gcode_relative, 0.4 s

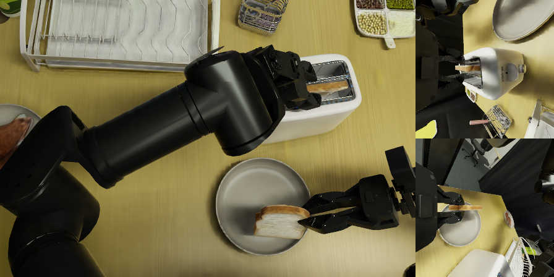R 218 -32 132, -12 83 -55, 93 -9 -35, 12. L 461 -61 185, 21 -64 -74, 98 16 13, 28. Camera 152 211 927, 27 -8 -96, -3 -100 7

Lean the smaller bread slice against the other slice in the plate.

T1 G91 G1 X0.0 Y0.0 Z0.0 A0.0 B0.0 C0.0 S9.8
T2 G91 G1 X0.3 Y-0.1 Z-0.8 A0.0 B-0.4 C0.0 S19.5
